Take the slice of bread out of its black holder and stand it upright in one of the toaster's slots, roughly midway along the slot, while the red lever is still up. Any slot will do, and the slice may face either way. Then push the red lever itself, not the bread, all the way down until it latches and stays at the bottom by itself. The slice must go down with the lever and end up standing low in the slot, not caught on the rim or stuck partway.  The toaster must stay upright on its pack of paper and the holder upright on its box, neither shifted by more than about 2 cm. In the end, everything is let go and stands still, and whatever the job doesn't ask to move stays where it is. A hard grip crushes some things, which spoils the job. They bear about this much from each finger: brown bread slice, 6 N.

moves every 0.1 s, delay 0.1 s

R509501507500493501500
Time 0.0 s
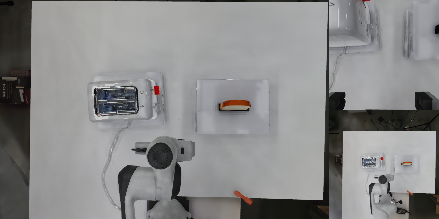C594 R482820209500600497600500500078e481731096

R518502513499486501500
R529503521499479502500
R537506527497475502500
R541508531496473502500
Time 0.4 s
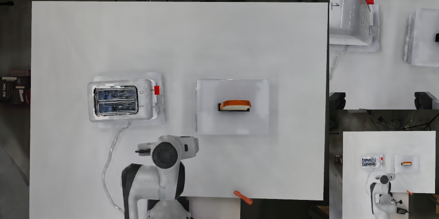C594 R486819211498600499599502514078e482731098

R541510533496472501500
R540511535496472501500
R539511535496472501500
R538511534496471501500
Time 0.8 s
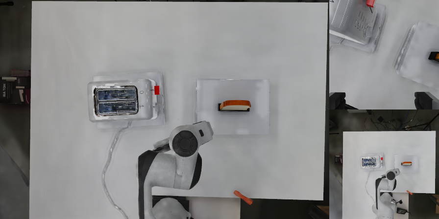C594 R498820219496600497592505540078e485728108

R538510534496471500500
R538510533496471500500
R538509533496471500500
R539509533496471500500
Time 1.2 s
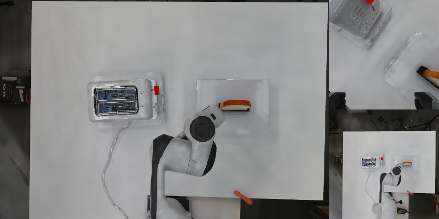C594 R508821227495600494576507564078e487726120

R539509533496471500500
R539509532495471500500
R538509532495472501500
R538509531495472501500
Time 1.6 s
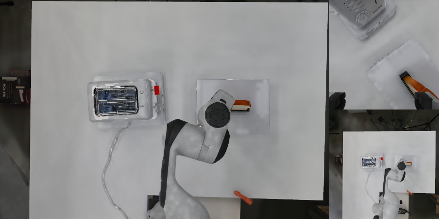C594 R520822235497600493555508583078e489726132

R537509532495472502500
R534509530495474503500
R530508527495477503500
R526508524495480502500
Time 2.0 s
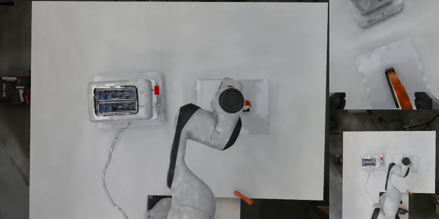C594 R530823243499599490529510595078e489727144

R518507517496487502500
R516506514497490502500
R515505511497491503500
R515505509497491503500
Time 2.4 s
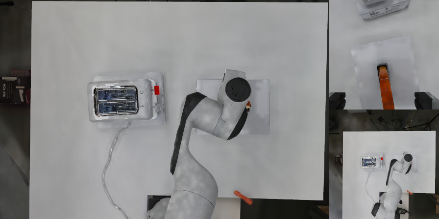C594 R535824248500599488515512598078e489729152

R515505508497492502500
R514505508498493502500
R512506508498494502500
R512506508498494502500
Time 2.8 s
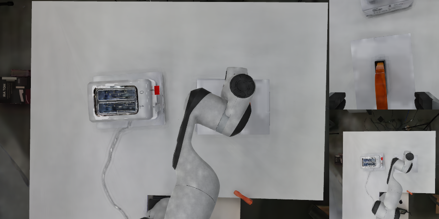C594 R538824249501599487508513599078e489730155

R511505507497494502500
R509505505497496502500
R506505504498498502500
R505505503498499502500
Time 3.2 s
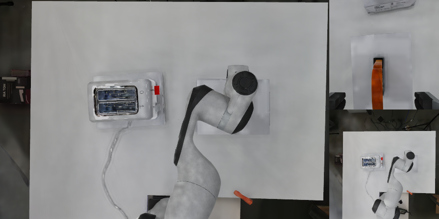C594 R540825251501599486502514599078e490731157

R504505502498499502500
R504505501498500502500
R504504501
R503503501
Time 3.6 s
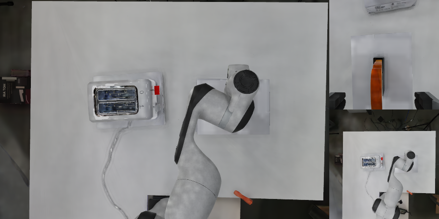C594 R541825251500599485501515599078e490731158

R502502501
hold
hold
R499498499
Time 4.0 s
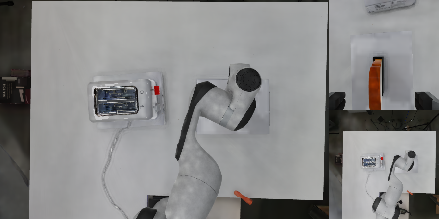C594 R542826252500599484501516599078e490732160

R499498499
R499499499
R499499499
R499499499
R499499499
R499499499
R508509493
R516518488500499501500
R518520487
R515528488
R510531492
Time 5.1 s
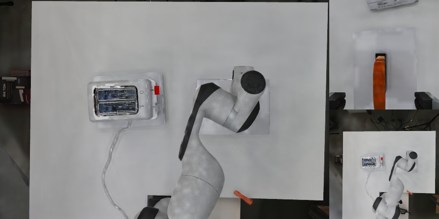C594 R545828249499599484501516599078e491732160

R504531495
R502529497
R501522498
R501519498
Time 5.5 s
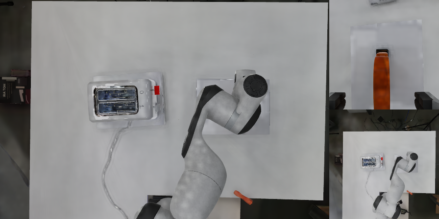C594 R547835247498599483501517599078e491733162

R501516498
R501516498
R501516498
R500517498
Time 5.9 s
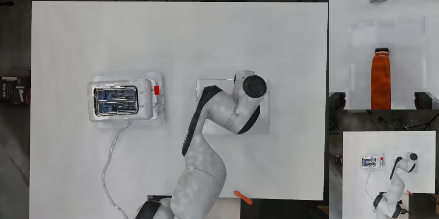C594 R547838247498599483501517599078e492734163

R500516499
R500514499
R500511500
R500509500
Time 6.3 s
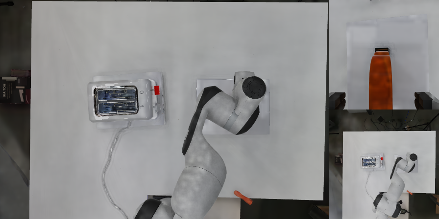C594 R547841246498599483501517599078e492734164

R500507500
R500507500502499499460
R500507500502499499460
R499506500501499500460
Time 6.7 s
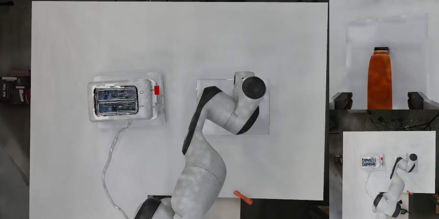C594 R547841246499599484501516599052e492734165

R499504500501499500474
R499502501
hold
hold
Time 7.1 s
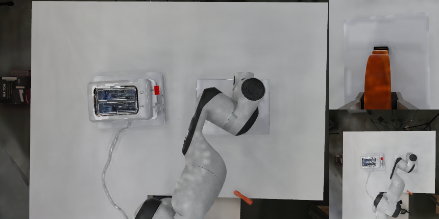C594 R547843246499599485500515599016e492734165

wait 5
R500484500
R500468501
R500449502
R500432502
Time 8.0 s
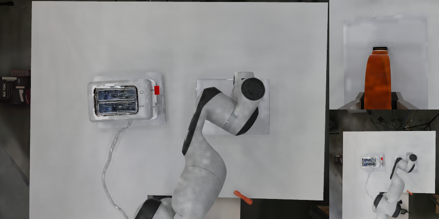C594 R547841247499599485499515599016e492734164

R500422500
R501419498
R501440496498501498500
R501463495497502497500
